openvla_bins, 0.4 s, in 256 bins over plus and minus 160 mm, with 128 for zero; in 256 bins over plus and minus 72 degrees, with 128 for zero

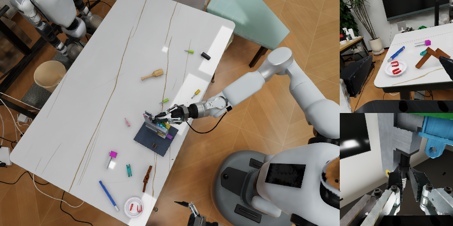R -62 26 930, -93 18 -33, 27 93 -25, 17. L 2 414 876, -94 -31 14, 33 -79 51, 102. Camera 1100, 0 -31 -95

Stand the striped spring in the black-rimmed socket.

131 128 127 128 128 128 0 128 128 128 128 128 128 255
